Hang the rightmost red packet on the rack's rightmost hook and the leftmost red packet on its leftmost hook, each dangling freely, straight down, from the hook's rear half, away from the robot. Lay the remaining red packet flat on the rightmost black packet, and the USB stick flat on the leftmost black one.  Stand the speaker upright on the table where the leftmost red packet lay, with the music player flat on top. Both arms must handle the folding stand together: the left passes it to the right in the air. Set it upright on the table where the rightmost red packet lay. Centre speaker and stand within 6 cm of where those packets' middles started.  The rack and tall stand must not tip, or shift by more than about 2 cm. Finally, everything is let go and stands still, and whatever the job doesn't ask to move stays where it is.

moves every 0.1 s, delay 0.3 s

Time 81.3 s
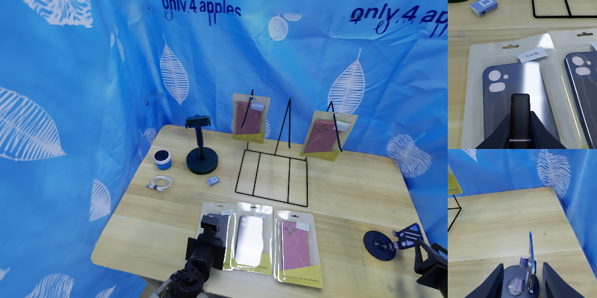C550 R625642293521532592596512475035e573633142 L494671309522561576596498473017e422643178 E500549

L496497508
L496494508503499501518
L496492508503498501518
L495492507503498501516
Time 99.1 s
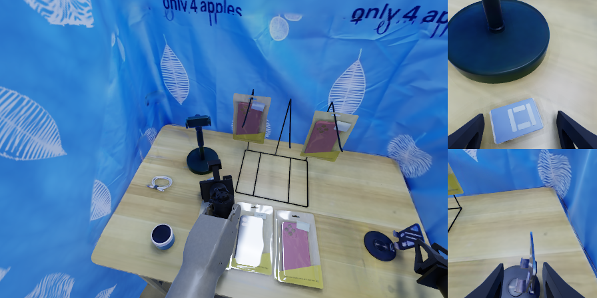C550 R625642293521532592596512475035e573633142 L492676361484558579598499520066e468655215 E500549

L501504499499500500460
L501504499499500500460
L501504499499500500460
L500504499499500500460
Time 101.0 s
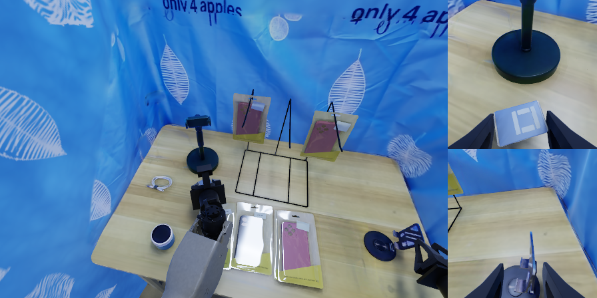C550 R625642293521532592596512475035e573633142 L483661349482547586598500521047e460655201 E500549

L480478473505499500490
L483487479503499501490
L483492478e496495476
L481491474500499500490e497493471
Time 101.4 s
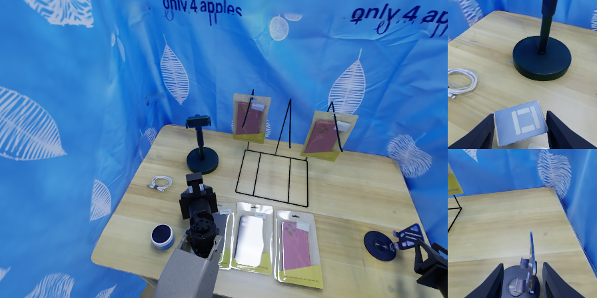C550 R625642293521532592596512475035e573633142 L477656340480543588597499522047e457653191 E500549

L478489469499498500490
L485494477
L486496478498499499490
L480497474496499499490
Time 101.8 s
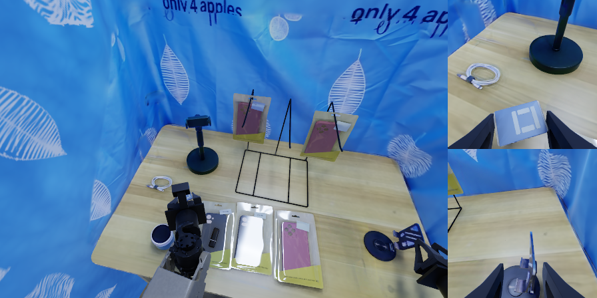C550 R625642293521532592596512475035e573633142 L469654331480543588597500523046e453651180 E500549

L476494471496498499490
L485498477497499500490
L489501481497500499490
L489501483497500499490
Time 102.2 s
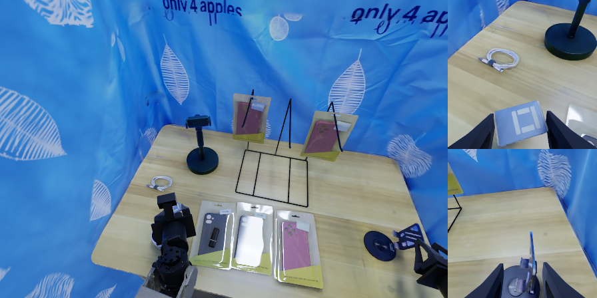C550 R625642293521532592596512475035e573633142 L462654321479549585597499525046e451648171 E500549

L487499485498499500490
L490500486498499500490
L492500489498499500490e488494492
L495497495e487497497
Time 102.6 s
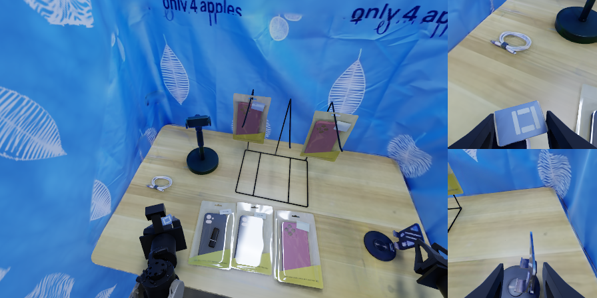C550 R625642293521532592596512475035e573633142 L458656313480554582597499525046e449645164 E500549

L496498499
L497500500501500500490
L497502500
L498502500500499500490
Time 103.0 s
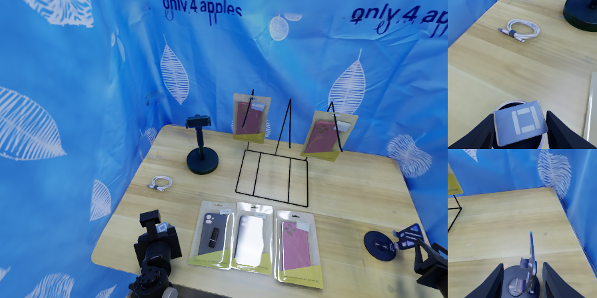C550 R625642293521532592596512475035e573633142 L455658309480558579597500525046e446643161 E500549

L498502500
L498501501500500500490e494500501
L498499501500500500514e493500502
L498496502501500501514
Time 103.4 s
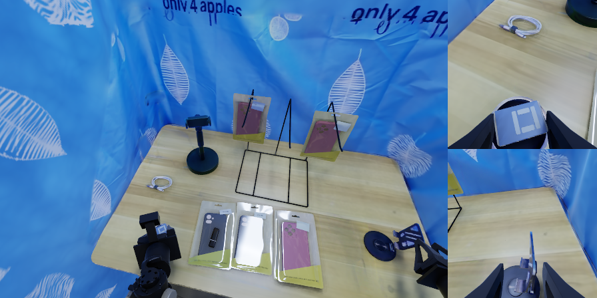C550 R625642293521532592596512475035e573633142 L455660308480558579597500525046e445642160 E500549

L498494502502499501513
L498494502
L498494502
L498494502
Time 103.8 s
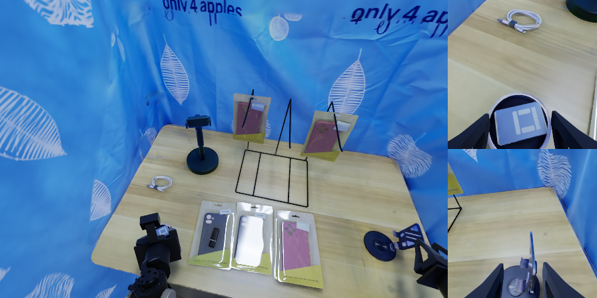C550 R625642293521532592596512475035e573633142 L455662308481560578597499525057e444642160 E500549

L499496501
L500497501
L499498501
hold
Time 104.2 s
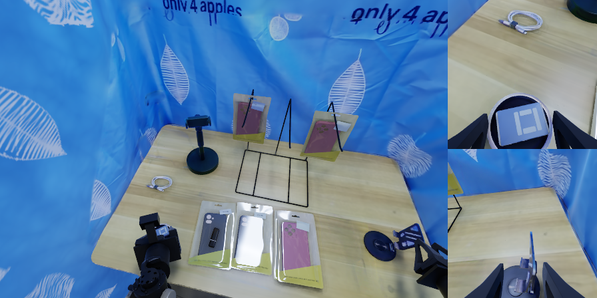C550 R625642293521532592596512475035e573633142 L455662308480559578597499525058e444642160 E500549

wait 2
L498486500503500501500
L496474499505500502500
L481469495511500503500
L466474490515500504500
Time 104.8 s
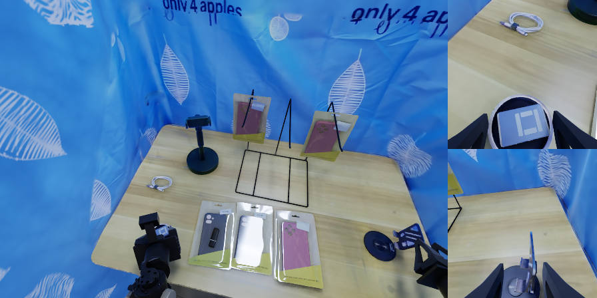C550 R625642293521532592596512475035e573633142 L454660308480558579597499526058e443642160 E500549

L470488488509501505500
L487499490503501503500
L497499496
L495498498502500500500
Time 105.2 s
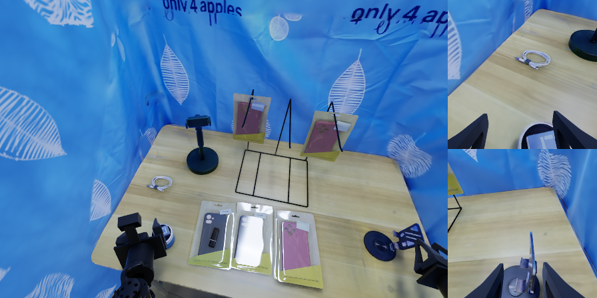C550 R625642293521532592596512475035e573633142 L445648307476543587596499527058e437638155 E500549

L494498498503501500500
L494499497502501500500
L494500496501500501500
L497501498
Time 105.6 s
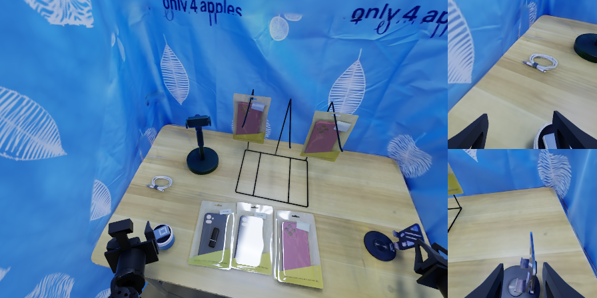C550 R625642293521532592596512475035e573633142 L442647306476539589597500526058e433635152 E500549

hold
hold
hold
hold
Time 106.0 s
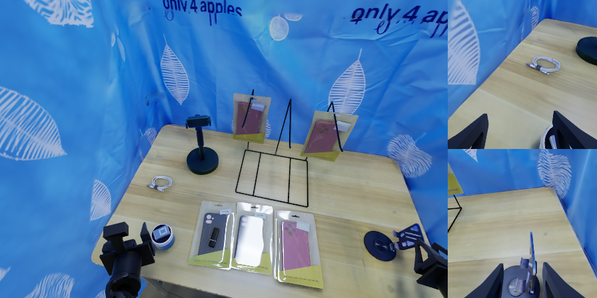C550 R625642293521532592596512475035e573633142 L440646305476538589597500526058e432633150 E500549

hold
hold
hold
hold
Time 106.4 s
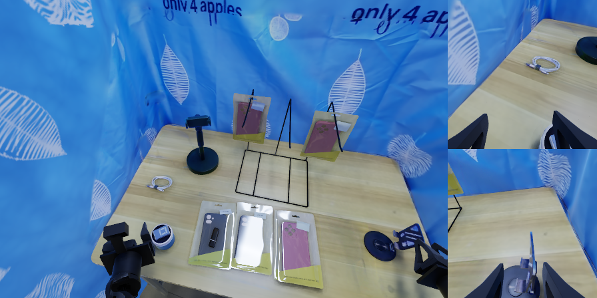C550 R625642293521532592596512475035e573633142 L440646305476538590597500526058e432633150 E500549

hold
hold
hold
hold
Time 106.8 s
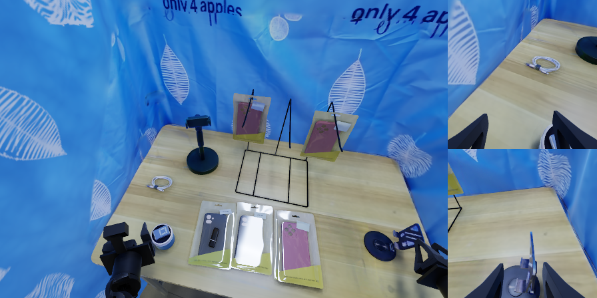C550 R625642293521532592596512475035e573633142 L440646305476538590597500526058e432633150 E500549

hold
hold
hold
hold
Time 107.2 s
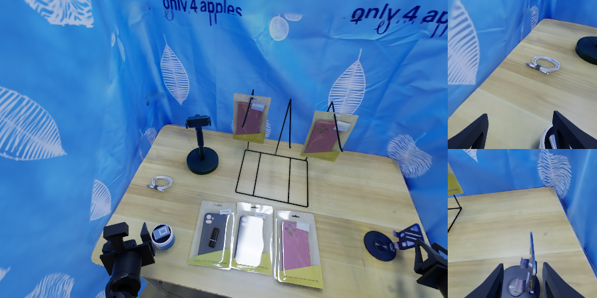C550 R625642293521532592596512475035e573633142 L440646305476538590597500526058e432633150 E500549

done
